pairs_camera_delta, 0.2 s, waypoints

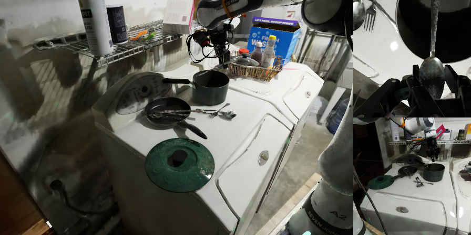R 219 -249 948, 30 72 63, -21 -60 77, 36. Camera 541, 1 -81 -58

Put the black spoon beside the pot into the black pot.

position x=-2 y=-23 z=+37 rotation rx=-0.5 ry=+0.1 rz=-6.6 grip=-36
